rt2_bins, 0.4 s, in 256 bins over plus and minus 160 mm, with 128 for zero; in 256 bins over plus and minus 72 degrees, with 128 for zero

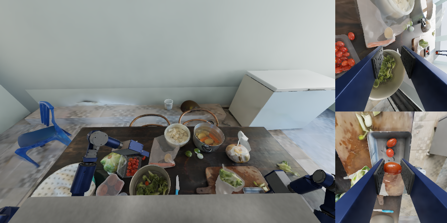R 243 -527 146, 0 0 -100, -100 0 0, 28. L 450 131 228, 14 -59 -79, -22 -80 56, 33. Base. Camera 115 -2 858, 76 -1 -65, -1 -100 0

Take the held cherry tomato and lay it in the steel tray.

0 132 130 100 128 128 128 180 128 128 128 128 128 128 156 128 128 128
